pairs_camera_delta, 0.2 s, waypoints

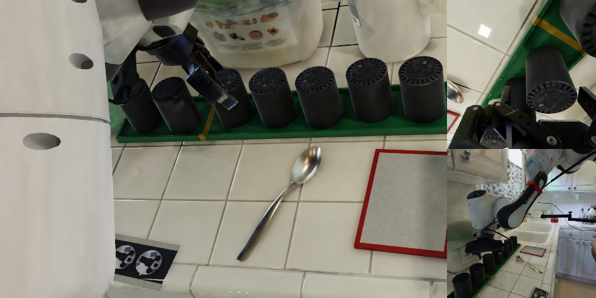R 5 -97 996, 61 48 63, -24 -64 73, 88. Camera 708, -31 -65 -70

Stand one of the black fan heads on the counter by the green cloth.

position x=+1 y=+3 z=+14 rotation rx=+1.0 ry=-0.8 rz=+0.2
